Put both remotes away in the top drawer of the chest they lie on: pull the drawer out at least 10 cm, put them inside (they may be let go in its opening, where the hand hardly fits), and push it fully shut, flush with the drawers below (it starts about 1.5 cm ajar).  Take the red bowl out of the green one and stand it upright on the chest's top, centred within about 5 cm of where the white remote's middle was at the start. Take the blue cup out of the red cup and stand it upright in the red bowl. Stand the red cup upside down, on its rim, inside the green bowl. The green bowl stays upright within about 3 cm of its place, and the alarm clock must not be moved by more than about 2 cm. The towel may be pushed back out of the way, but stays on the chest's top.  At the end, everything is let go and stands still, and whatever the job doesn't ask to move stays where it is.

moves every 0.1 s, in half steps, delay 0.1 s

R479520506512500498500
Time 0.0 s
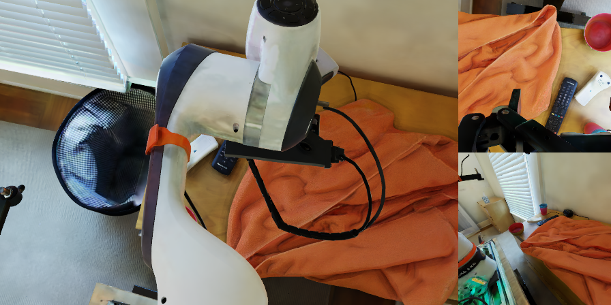C577 R513731305500597475401504514088e483666207

R458542513524500496500
R444554514532500495500
R428560506535500494500
R425560501539500493500
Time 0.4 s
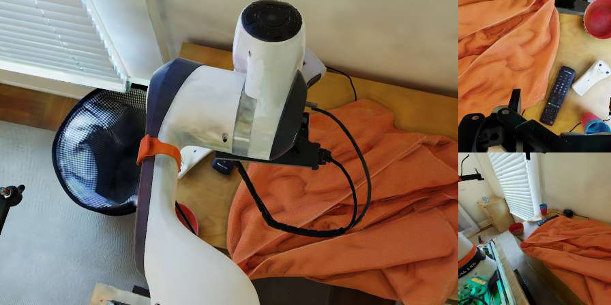C577 R509736309502599484401504513088e481666203

R427560498540500495500
R427564498540498495500
R429566498539498493500
R429568500539498493500
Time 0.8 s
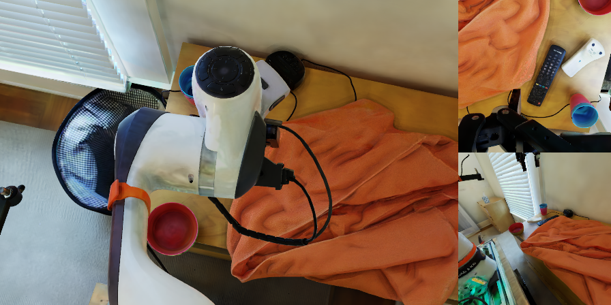C577 R499744312505600500401505512088e478667193

R446550495530500495500
R447550497528498495460
R447550501528498495460
R439560509532496495460
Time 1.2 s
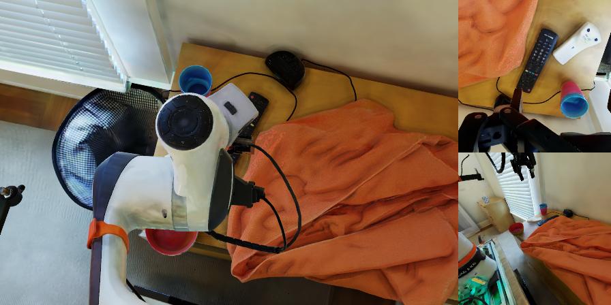C577 R490755314509598517401507510081e476669185

R448548503524496496460
R448552503521496494461
R448552505523494494470
R443560510525492492479
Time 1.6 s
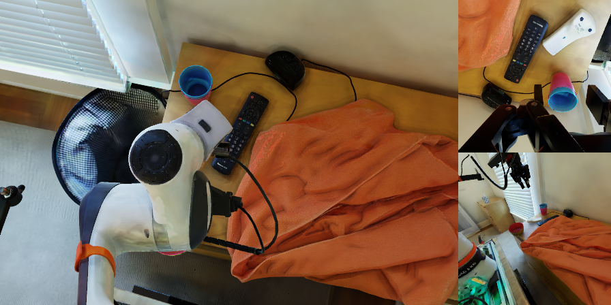C577 R481763316511595528401509508045e474670182

R454550506519494493488
R457554508515492491500
R456558514514490489500
R451568521514488487500
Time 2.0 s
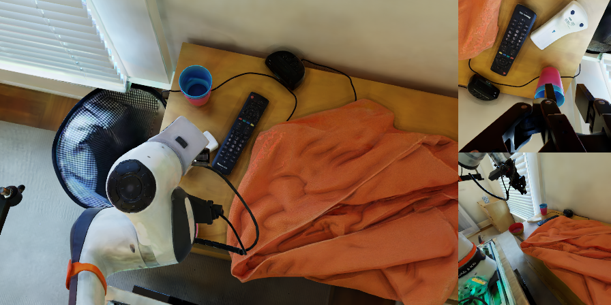C577 R474771316512592537401511505028e473670182

R462558517510492490500
R463564519504490489500
R461566523502488487500
R456574526501484484500
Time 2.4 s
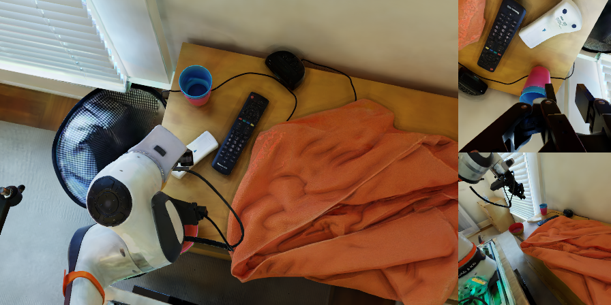C577 R466781318515589542402517499028e469669189

R461562523500488488500
R460564525494484489500
R458564530487482486500
R457566532485480484500
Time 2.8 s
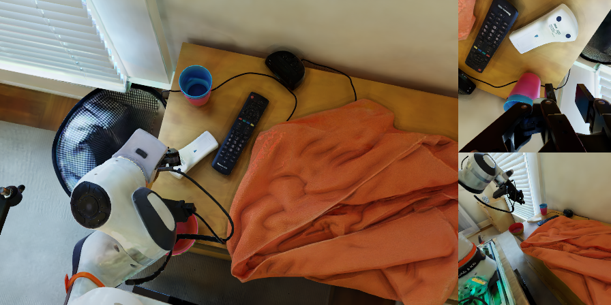C577 R461791319520588543404526491028e465668200

R455572534477478482500
R459576531470478481500
R461572533464478480500
R459568533460478482500
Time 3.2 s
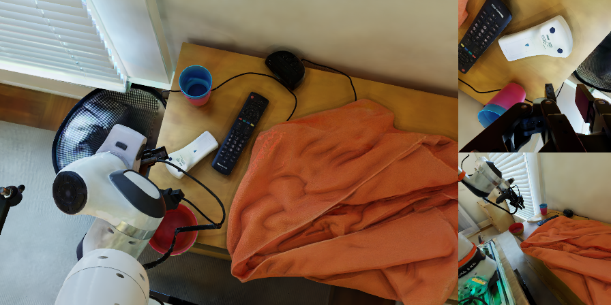C577 R457802320528589535411538475028e468669216

R457564532457478487500
R456572526455480487500
R459580511453478484500
R461582499452476480500
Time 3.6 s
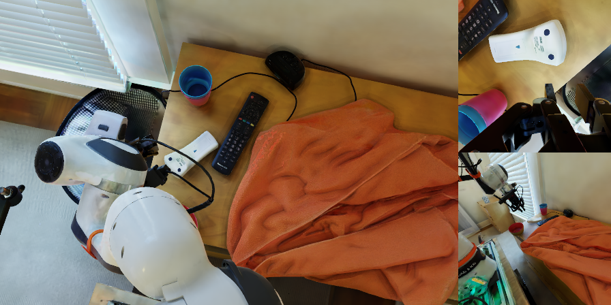C577 R452810322535591522419541459028e488674239

R464580490453474478500
R467574487455472475500
R473570482457470473500
R474566478457470473500
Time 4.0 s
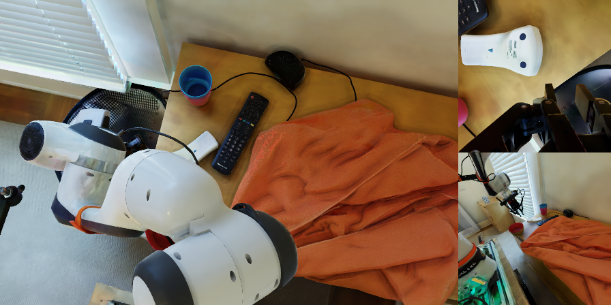C577 R447821319543590506429538440028e492686257

R475562472457470473500
R476560468456472471500
R476558457456472471500
R477556449456472471500
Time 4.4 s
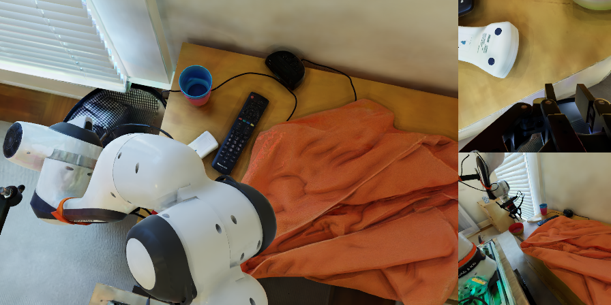C577 R444830312554584495444532423028e487697268

R475552439457472473500
R476548433455474473500
R478542429457476473500
R480534432461478474500
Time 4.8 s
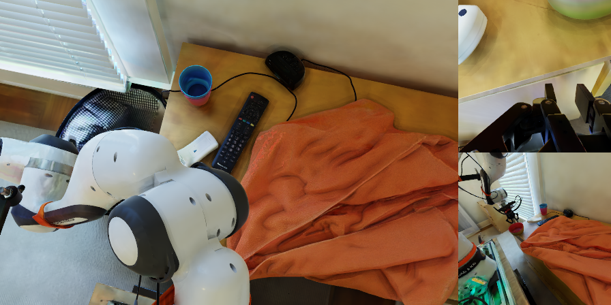C577 R440838302566574488460521411028e478708275

R484526442468482477500
R488518453473486482500
R494512463477490486500
R497506472482492487500
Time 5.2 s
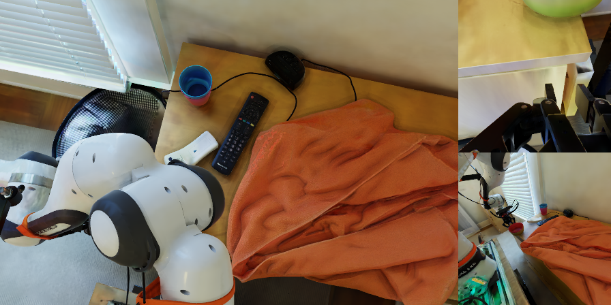C577 R437843292574566485472510405028e470716279

R498502478484494489500
R499500482486496490500
R497498484488496490500
R498498486490496492500
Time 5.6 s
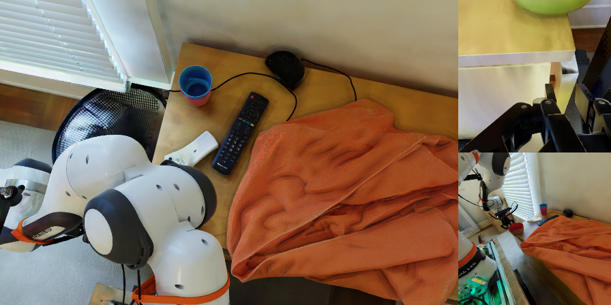C577 R436845288576562483475505403028e468719279

R498498488490496492500
R498498486490496492500
R501496492492498491500
R502496498495500493500
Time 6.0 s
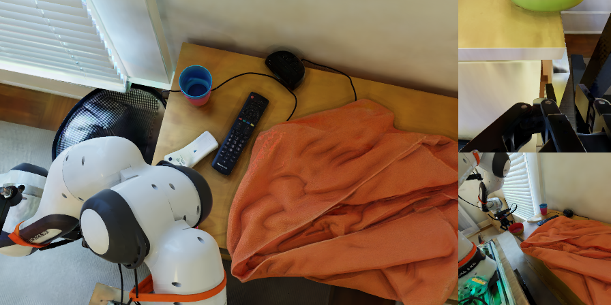C577 R436846285578560483478501402028e466721280

R502494502497500492500
R503492504497500494500
R503492504497500494500
R503490504
